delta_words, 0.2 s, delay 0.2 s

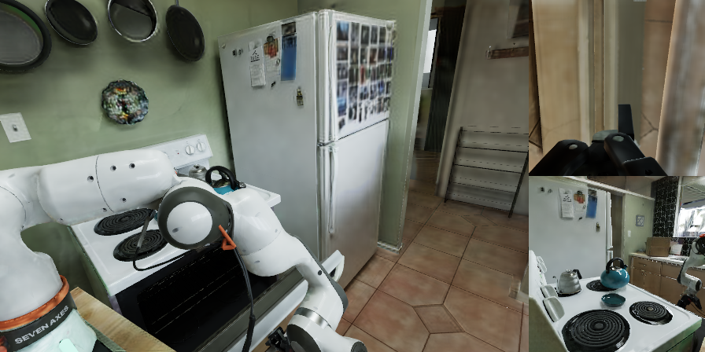R -37 786 554, -56 63 54, -45 -77 44, 48. Camera 837, -3 36 93, 100 8 0

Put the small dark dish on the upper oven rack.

R right 29 up 45 near 29 cw 1 tipleft 1
